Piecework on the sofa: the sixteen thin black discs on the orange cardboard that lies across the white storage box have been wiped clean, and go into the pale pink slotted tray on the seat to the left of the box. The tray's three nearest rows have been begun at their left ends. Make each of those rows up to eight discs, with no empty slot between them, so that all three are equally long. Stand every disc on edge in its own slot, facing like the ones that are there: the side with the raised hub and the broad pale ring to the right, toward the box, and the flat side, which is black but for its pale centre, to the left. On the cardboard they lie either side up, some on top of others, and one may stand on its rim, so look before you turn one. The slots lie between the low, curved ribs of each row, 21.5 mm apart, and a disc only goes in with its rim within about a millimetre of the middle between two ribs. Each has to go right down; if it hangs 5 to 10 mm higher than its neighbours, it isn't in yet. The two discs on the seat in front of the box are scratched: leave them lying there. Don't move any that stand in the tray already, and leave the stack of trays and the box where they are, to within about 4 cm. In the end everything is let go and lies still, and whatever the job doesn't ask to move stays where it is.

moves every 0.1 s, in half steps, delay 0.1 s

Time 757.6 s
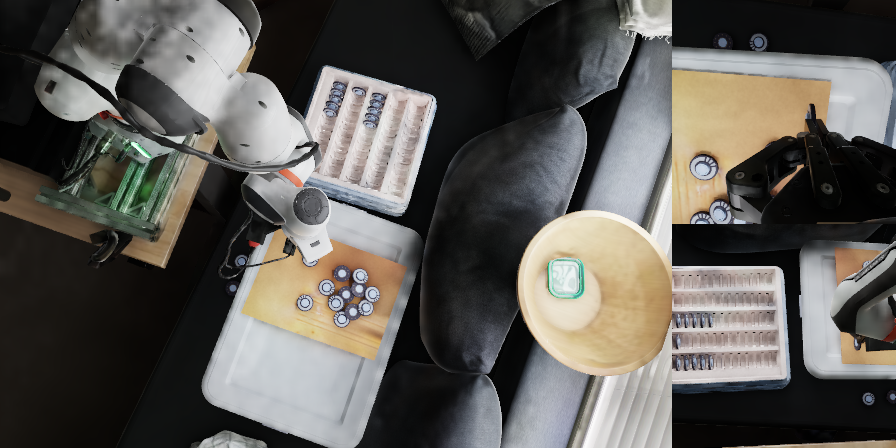C577 R472826321484599506531500595006e451659346

R521472641495500491495
R531498668494500488495
R534516678493500486495
R535524676493502486495
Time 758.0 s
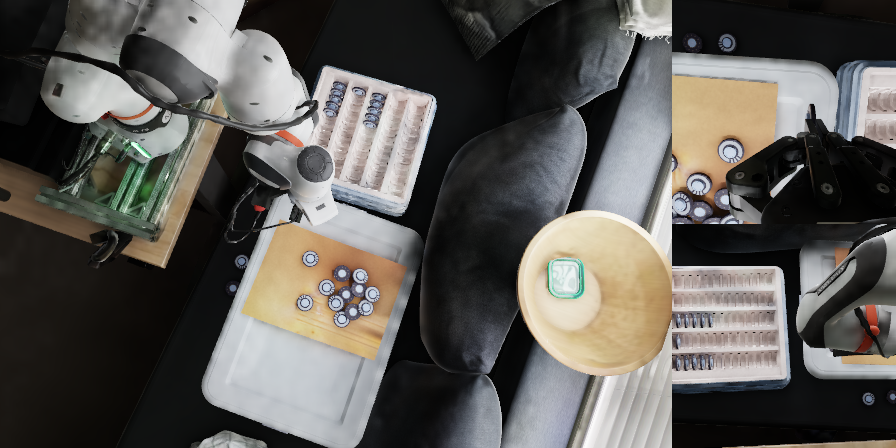C577 R477825341487599505530499595006e452656355

R537530668493502486495
R538534662493502486495
R539536659493502483495
R544540650493502486495
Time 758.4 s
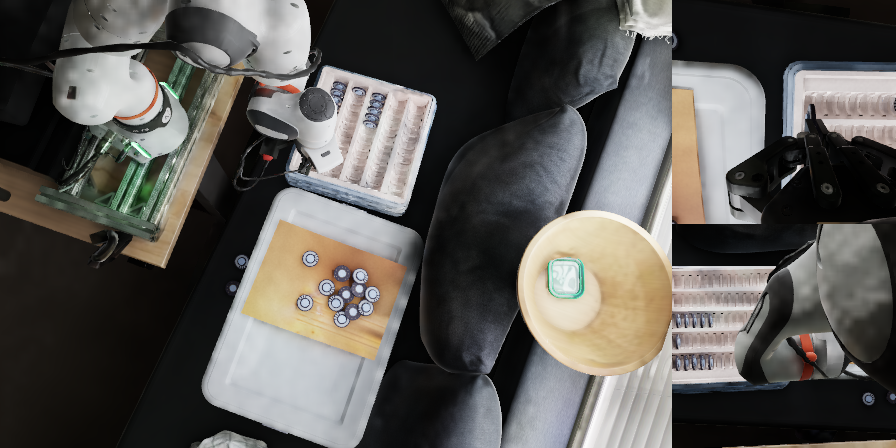C577 R483829372494600503530499595006e459660372

R547542642495500487495
R549546625496502489495
R551550611495502491495
R546552589496502494495
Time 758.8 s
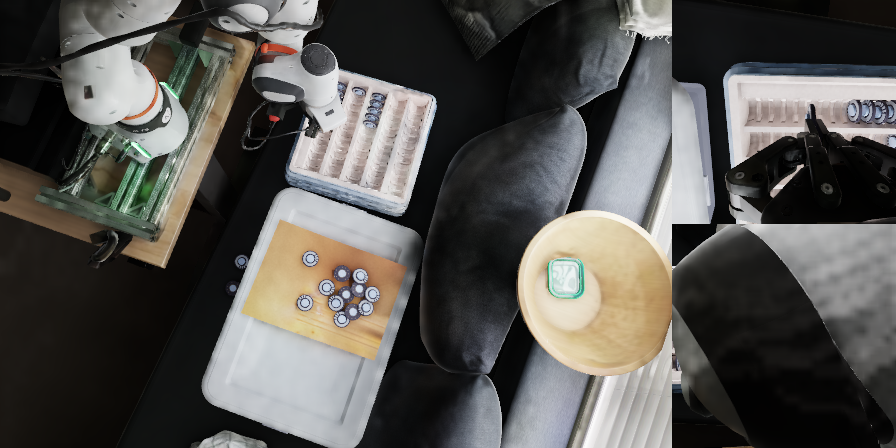C577 R487835395497600502530499595006e462666388

R543554572496502494495
R535554543
R531552524
R523544502
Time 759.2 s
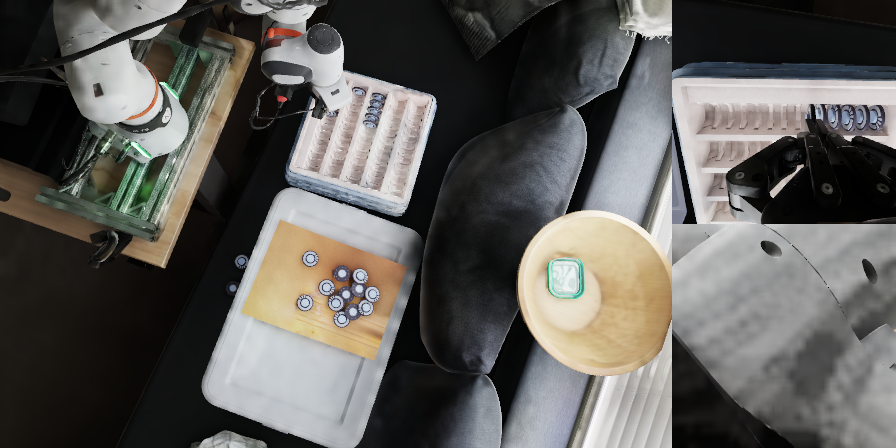C577 R491841406498600502530499595006e464673397

R520538490
R518524486
R516514485
R513510486
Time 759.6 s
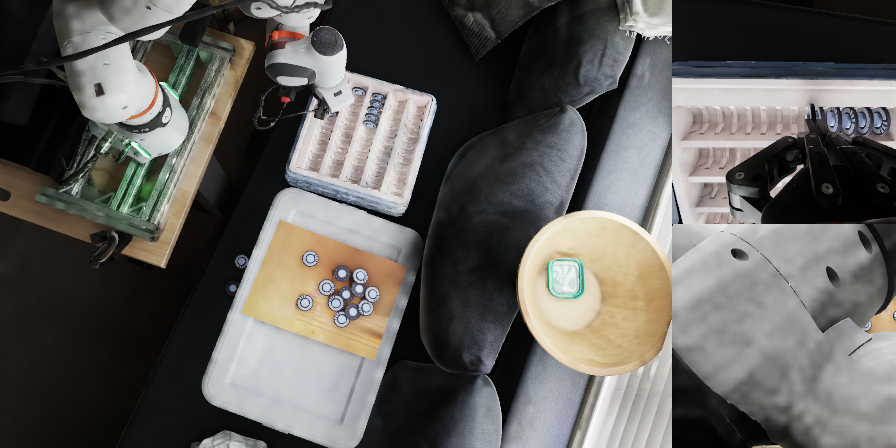C577 R492846407498600501531499595006e466678399

R511508487
R509506486
R508506488
R508504488
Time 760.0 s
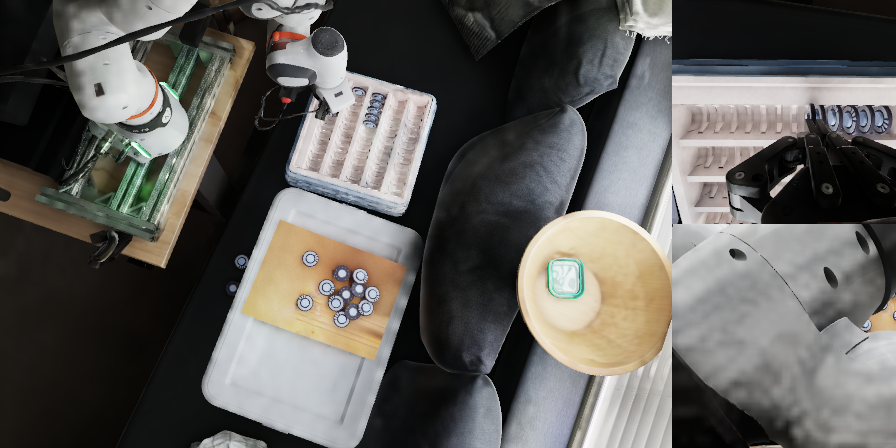C577 R492846407499600501531499595006e466678399

R506502492
R504500497
R504496502
R504494502
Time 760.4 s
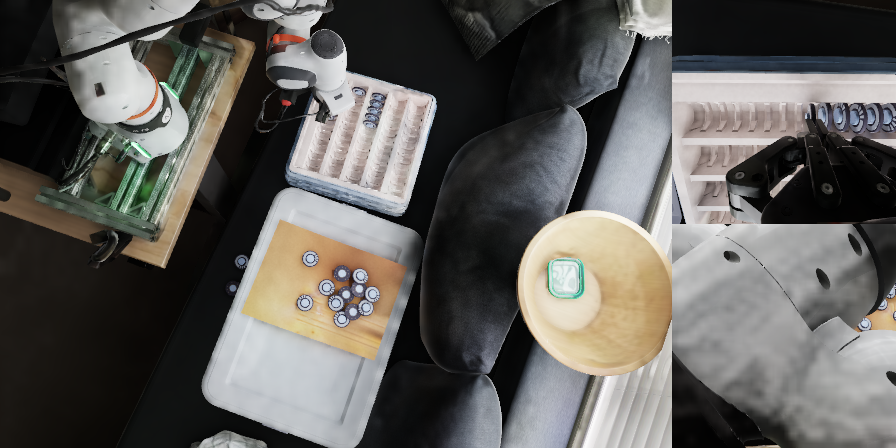C577 R493848406500600500531500595006e467679399

R502494501
R500496500
R500496500
R500496500
R500496500
R500496500
R500496500
R500496500
R500496500
R498496499
R498496499
R498498499
R496498498
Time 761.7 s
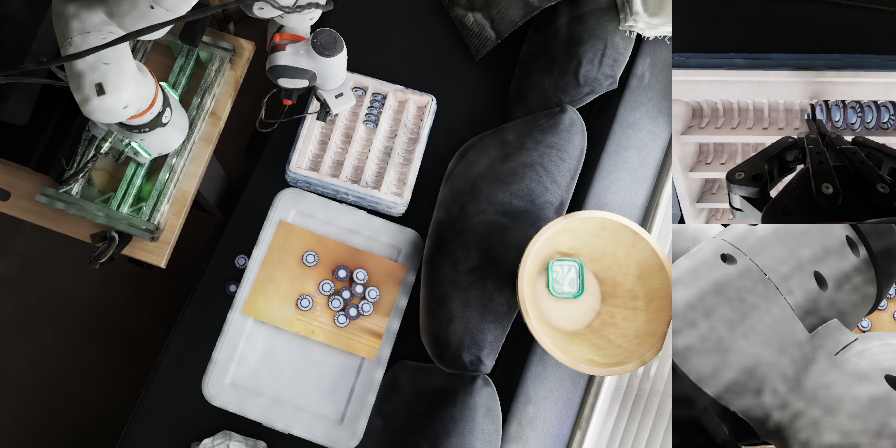C577 R494847406500600500531500595006e467679400

R496498498
R496498498
R496498498
R497504496
R498510495
R500510496
R500510496
R499510497
R499510497
R498510499
R500510500
R500510500
R500510500
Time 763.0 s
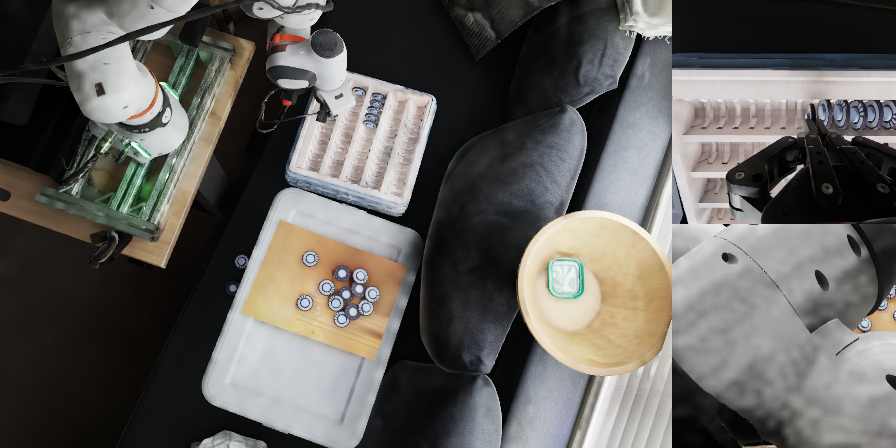C577 R494847405500600500531500595006e467679399

R502508501
R503506504
R505504504
R505504507
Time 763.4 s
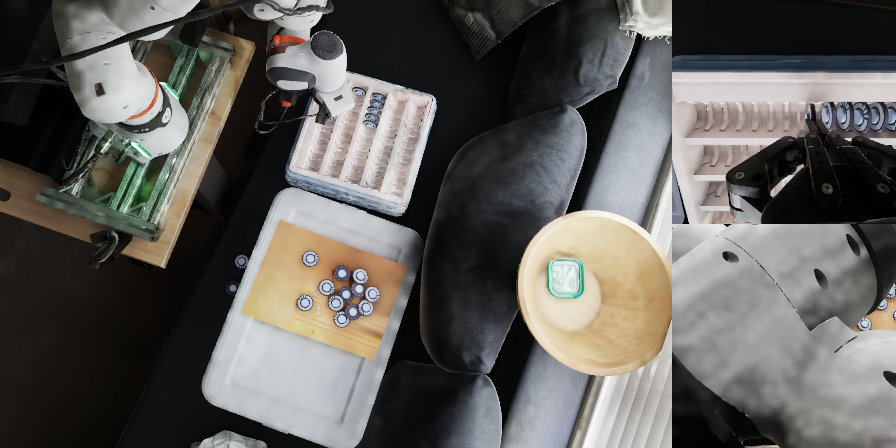C577 R493848404500600499531501595006e467680399

R504502506
R503502504
hold
hold
